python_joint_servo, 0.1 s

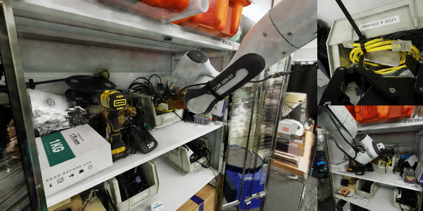R joints 3 27 -1 -96 -40 171 45, 833 56 437, 75 -9 -65, 11 99 0, 81. Camera 167 442 603, 86 -46 -21, -47 -88 1
arm.servo_j([0.053, 0.463, -0.022, -1.677, -0.704, 2.987, 0.779])
arm.gripper.move(0.081)

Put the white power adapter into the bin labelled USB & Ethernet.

arm.servo_j([0.057, 0.485, -0.025, -1.649, -0.708, 2.995, 0.779])
